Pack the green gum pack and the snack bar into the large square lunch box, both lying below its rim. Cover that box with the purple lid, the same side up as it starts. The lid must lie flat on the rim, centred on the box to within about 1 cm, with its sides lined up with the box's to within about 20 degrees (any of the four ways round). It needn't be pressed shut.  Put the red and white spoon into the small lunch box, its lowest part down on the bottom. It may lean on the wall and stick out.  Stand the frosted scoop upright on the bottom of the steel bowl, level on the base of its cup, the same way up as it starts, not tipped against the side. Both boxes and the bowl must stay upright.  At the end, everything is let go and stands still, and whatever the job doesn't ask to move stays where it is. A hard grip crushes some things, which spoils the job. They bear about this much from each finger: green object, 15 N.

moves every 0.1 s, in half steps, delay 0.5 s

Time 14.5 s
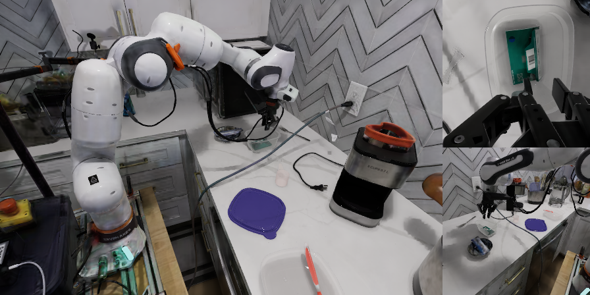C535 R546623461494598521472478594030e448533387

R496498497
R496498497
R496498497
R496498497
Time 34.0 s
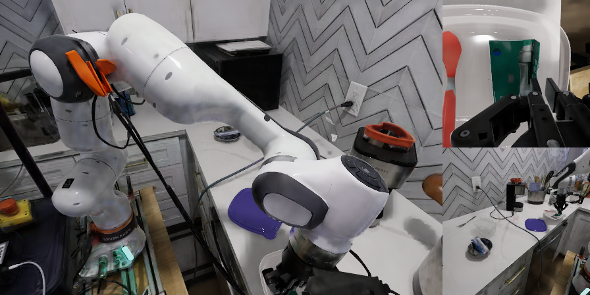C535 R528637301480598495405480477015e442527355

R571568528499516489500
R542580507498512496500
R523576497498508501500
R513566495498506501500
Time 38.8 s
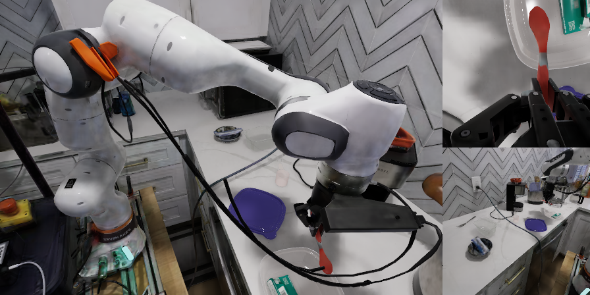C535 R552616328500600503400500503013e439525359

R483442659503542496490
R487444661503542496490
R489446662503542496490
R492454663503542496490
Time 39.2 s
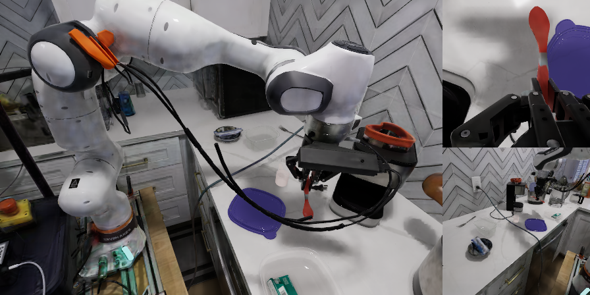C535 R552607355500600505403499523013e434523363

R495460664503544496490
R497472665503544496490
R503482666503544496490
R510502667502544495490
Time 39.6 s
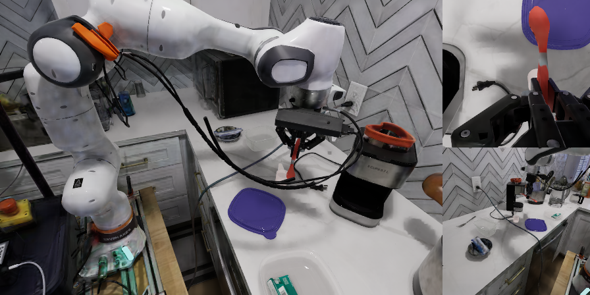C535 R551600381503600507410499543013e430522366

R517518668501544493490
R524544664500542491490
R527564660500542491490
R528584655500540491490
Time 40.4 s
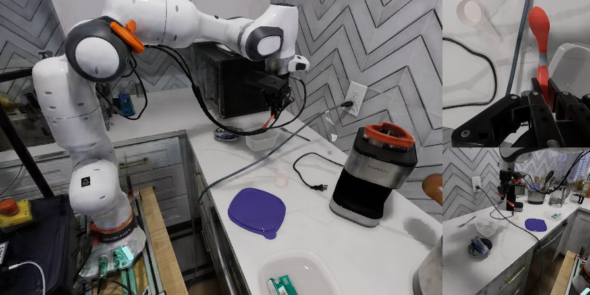C535 R547598436508599509440498580013e434525376

R522626563500514491490
R522612533500506491490
R519596515501502493490
R512574505501500493490
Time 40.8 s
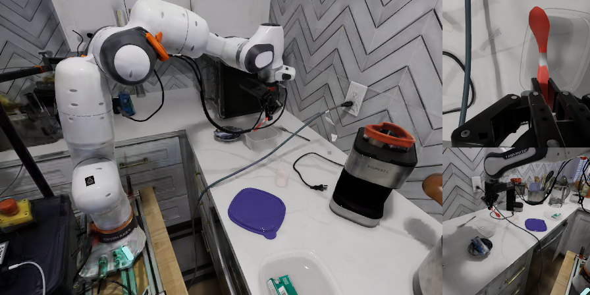C535 R547611455511599507454498589013e441529383

R507556501500500491490
R506532499500498491490
R504516498498498492490
R504504498498498492490
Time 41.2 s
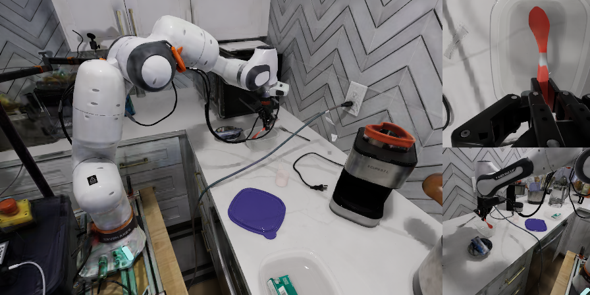C535 R549632465512599506461499592013e449535390

R504500498498498492490
R504500498501498493490
R502500499501498493516
R499502498499498494516
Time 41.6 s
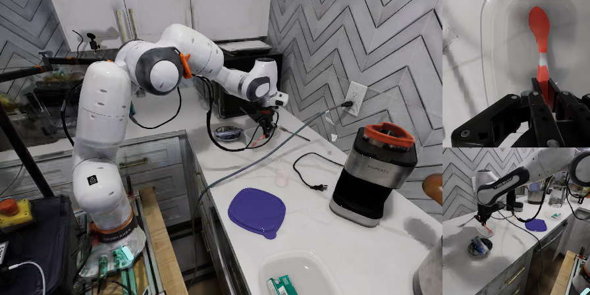C535 R550638465512599507462498592013e451537391

R496502497498498496515
R495498498499500498506
R495496498
R496494497
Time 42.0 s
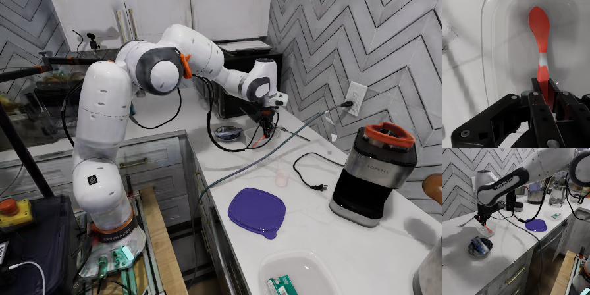C535 R551639466513599507462499592013e451537391

R498494496
R498496496
hold
hold
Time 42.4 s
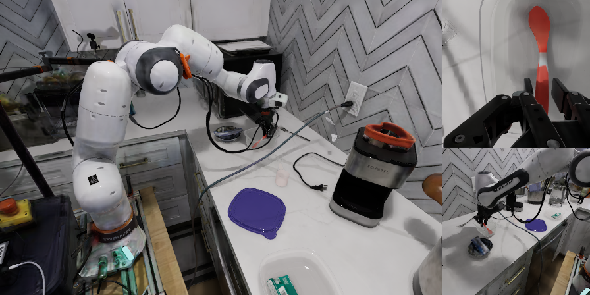C535 R551639466515599506461500592028e451537392

hold
R501478502
R501454502
R486412508499502503534
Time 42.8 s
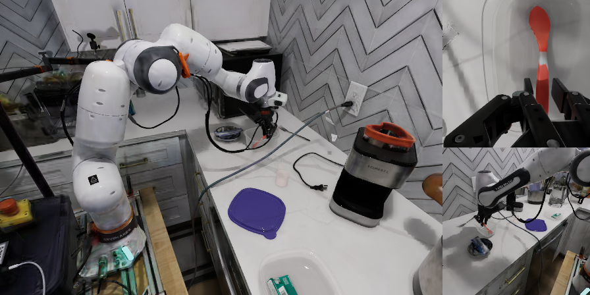C535 R550638465515599506461500592028e450536391

R468380513497502504534
R417402531497508511531
R370440549494512514521
R336486563494516519511
R322516566493516522500
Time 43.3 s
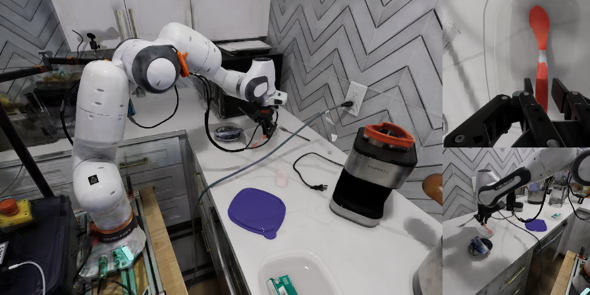C535 R550636465516599507461500592030e449535391

R324528558493516522500
R330526550493518522500
R362518535494516519500
R389510525496512518500
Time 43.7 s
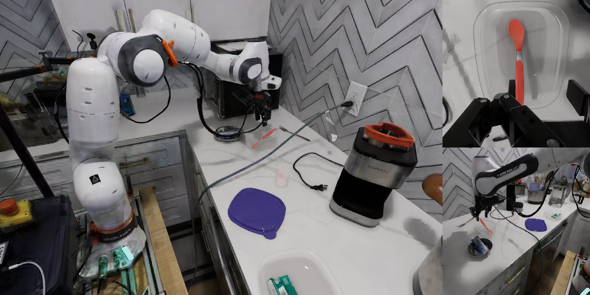C535 R540622470514599505465500594061e442531389

R433502511498508513500
R462498502498506510500
R480496497500504509500
R486496499500502509500
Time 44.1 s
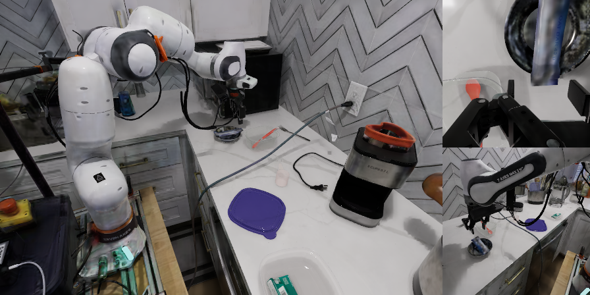C535 R514626481506600501473501596062e436529390

R486496499500500509500
R486496499500500509500
R490494498499500507500
R496494500
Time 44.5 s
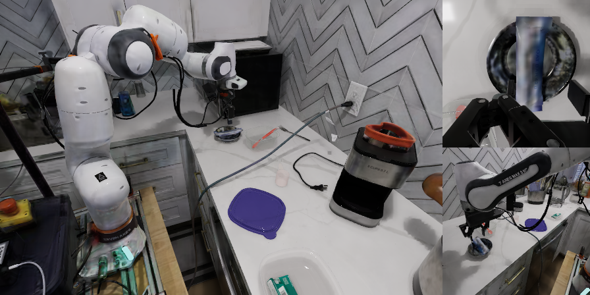C535 R505627483504600500477501597062e433528390

R499494503
R501496506
R504498507
R503500505
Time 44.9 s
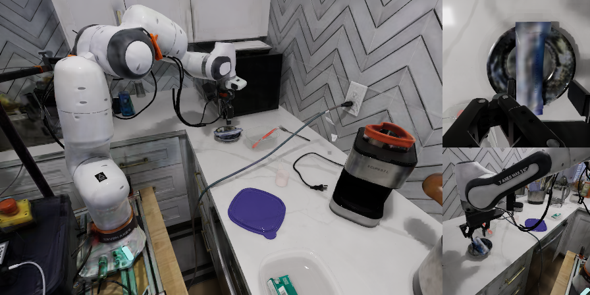C535 R504627483501600500478501598062e433528390

R505502504
R505504504
R503504505
R503504505
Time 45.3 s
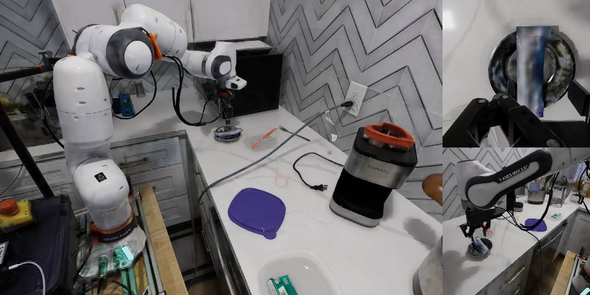C535 R503627482500600499478500597062e433528390

R502506504
R502504504
R501504502
hold
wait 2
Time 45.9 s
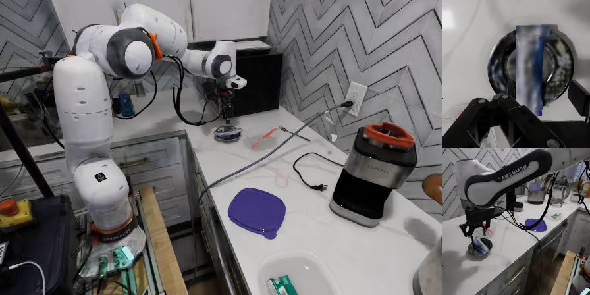C535 R503626483500600500477500597062e433528390

hold
R508512498
R516526496
R520548494
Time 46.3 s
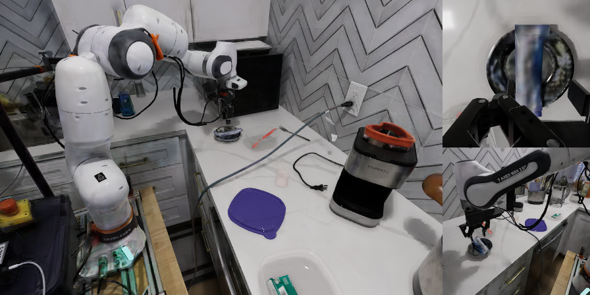C535 R503627483499600499477500597062e434528390

R522566495
R521574500
R514576501504498495500
R511568499503498494500
R507558496503498494500
R505536493502498495500
R507520492501498493500
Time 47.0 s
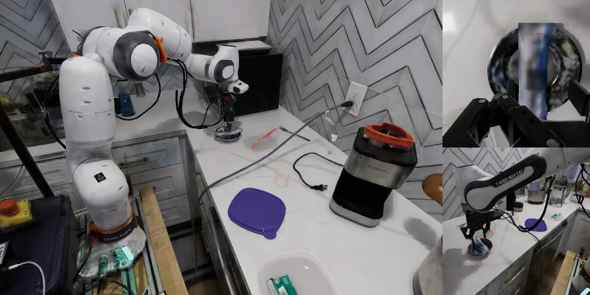C535 R505632482498600498478501597062e436530392

R507508492502498492500
R510504493502498492500
R507504492502498492500
R507504492502498492500
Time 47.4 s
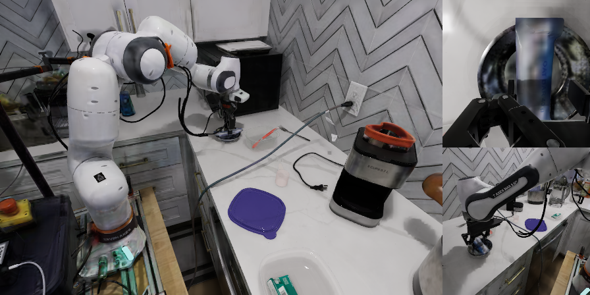C535 R505642483497600499478500597062e439532394

R506504490501498493500
R503500489
R500496491
R497492495
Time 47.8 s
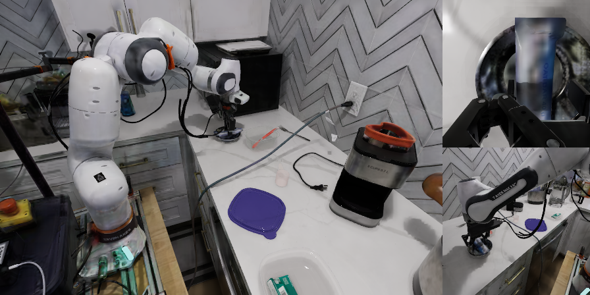C535 R506643484497600499478500597062e440532395

R496492497
R496496500
hold
hold
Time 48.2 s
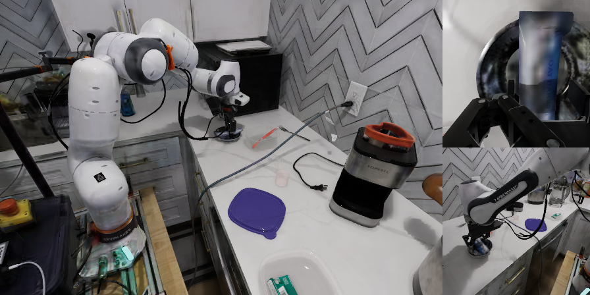C535 R507645483499600500477500597062e439532394

hold
hold
hold
hold
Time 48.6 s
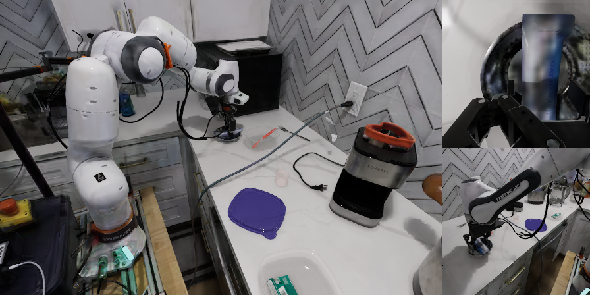C535 R506643482500600500476500597062e439531394

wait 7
R501502502500500500463
R502500504500500500463
R502500504500500500467
R502498504500500500477
R502498504500500500483
R502498504500500500483
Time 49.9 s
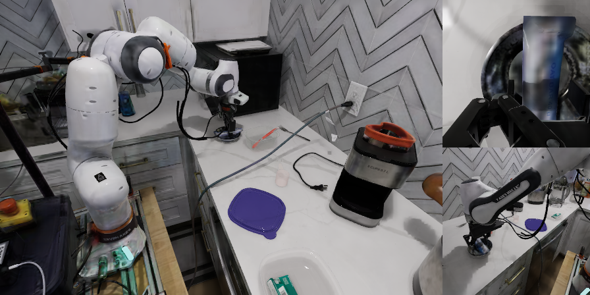C535 R506644482500600500476500597060e438531394

R502498504500500500483
hold
hold
hold
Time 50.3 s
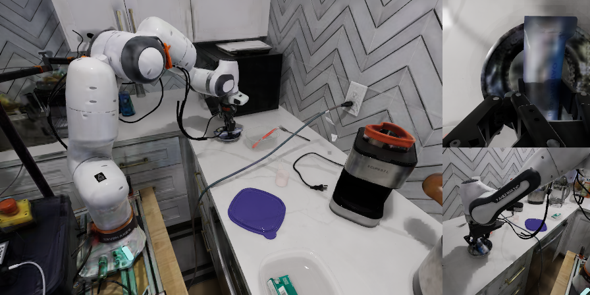C535 R506644482500600500476500597042e439531394

hold
R499476498
R499454498
R501412477498502501490
R500374453498506501490
R507382399499512503490
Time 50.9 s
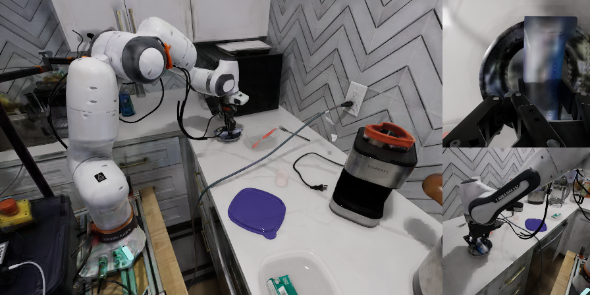C535 R506644482500600500476500597042e439532394

R511402351499520503490
R512436314500524504490
R505462298501524506490
R497478295502524508490
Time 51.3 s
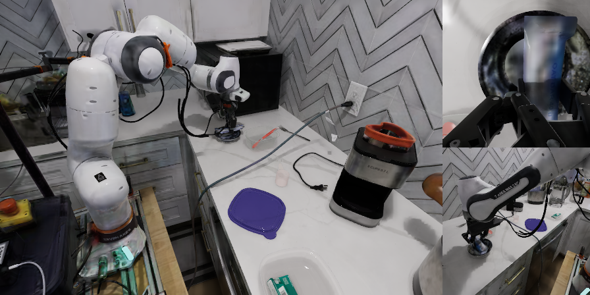C535 R508639483501600500477500597042e438531393

R492484298502522508490
R490486303504522507490
R488488307506522506490
R488492312506522506490
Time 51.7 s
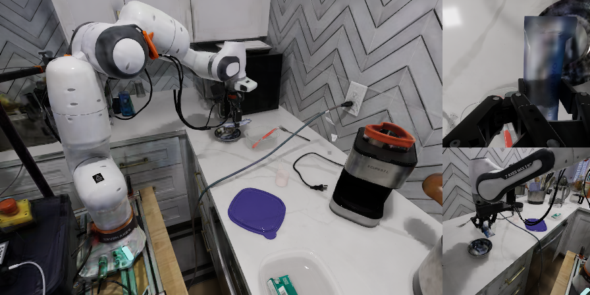C535 R516624463503600499489501599041e430525383

R489494313507522505490
R490496317506522503490
R494498319506522503490
R497502320505522502490
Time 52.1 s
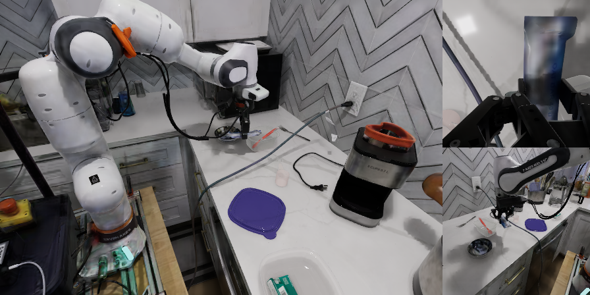C535 R522622434502600497503503600041e423521373

R500504321505522502490
R502506322503520501490
R505506323503520501490
R507506326502520499490
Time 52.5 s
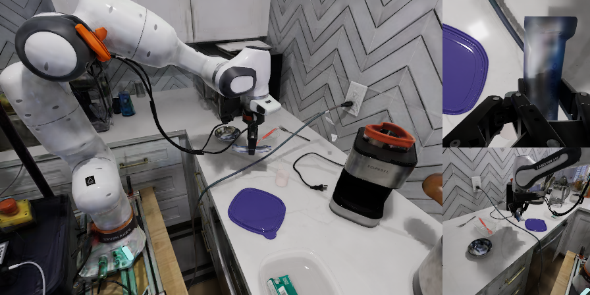C535 R525621409501600498515502599041e418520366

R510508329502520499490
R515510329502520499490
R522510329502520499490
R530512327502520499490
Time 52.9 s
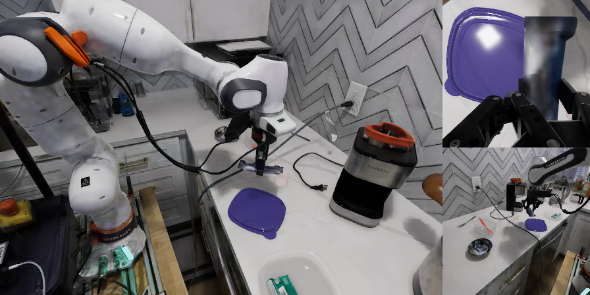C535 R529621381500600499529501596041e415520362

R536512326502520499490
R540514329503522501490
R543514330503522501490
R543530348504520500490
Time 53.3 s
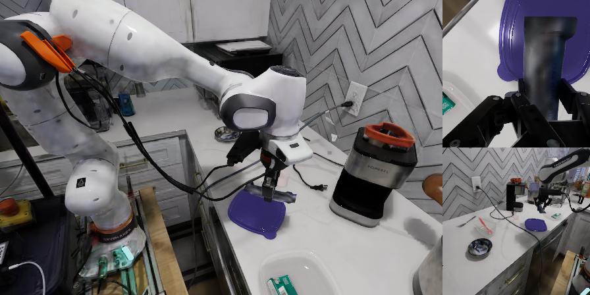C535 R531621354500600499541501591041e416520359

R542548362504518500490
R532564411505510502490
R524574451504504500490
R518556483
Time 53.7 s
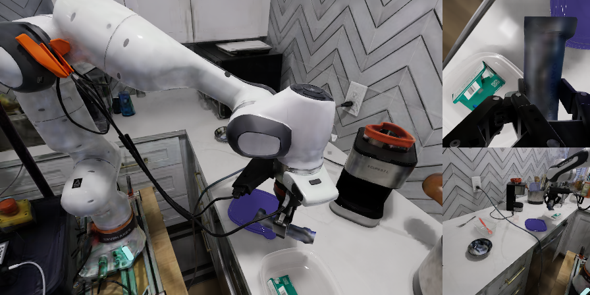C535 R535622327500600498553502585041e423521358

R512532498
R508510502505498497490
R505498504507498496490
R503496505507498496490
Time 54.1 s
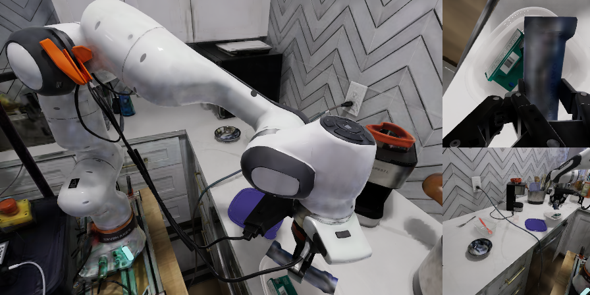C535 R539629306499600498561503579041e435524357

R499498503507498496490
hold
R496500500
R496500502
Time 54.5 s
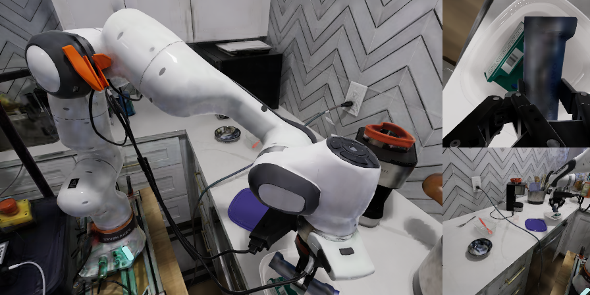C535 R541633306498600497561503579041e440526357

R497500504
R498500505
R497500504
R497500504
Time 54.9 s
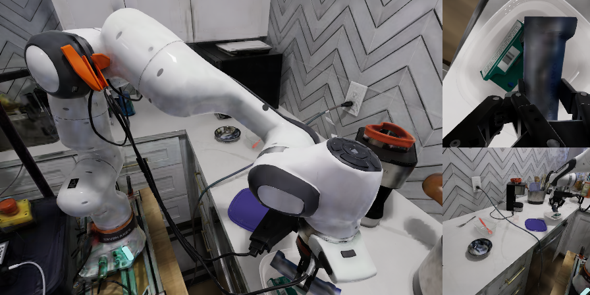C535 R541633306500600500561500579041e440526357

R496500502
R496500502
R496500502
R496500502
R496500502
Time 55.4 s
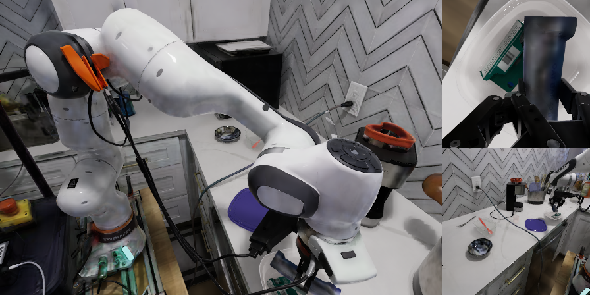C535 R541633306500600500561500580041e440526356

R496500502
R496500502
R496500502
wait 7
R502514499
R502528499
R503542496
R506552494
R510556490
R512558489
R514544488
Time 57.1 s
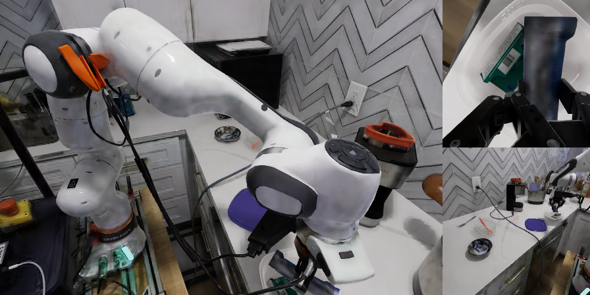C535 R540634306500600501561500580041e439526356

R514530488
R513520486497496499514
R513516486497498499513
R512514489497498499513
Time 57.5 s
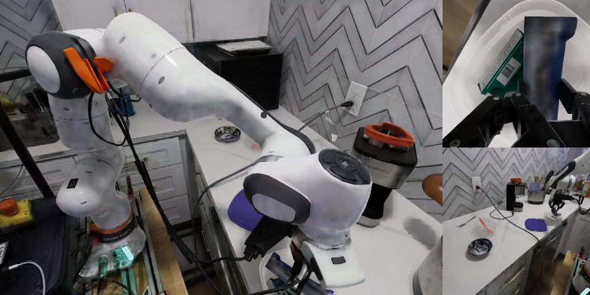C535 R539639307499600502561499579041e440526356

R510510493
R507504496
R505496497
R505492497
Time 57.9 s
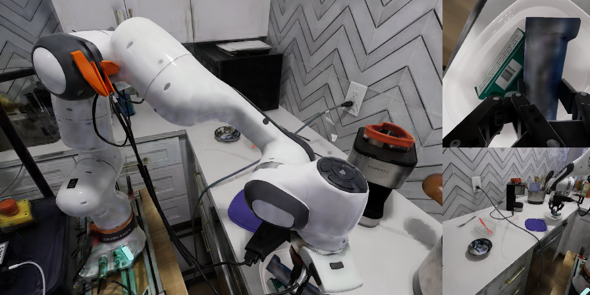C535 R539642307500600501561499579046e442527357

R504492498
R500494500
hold
R496500502
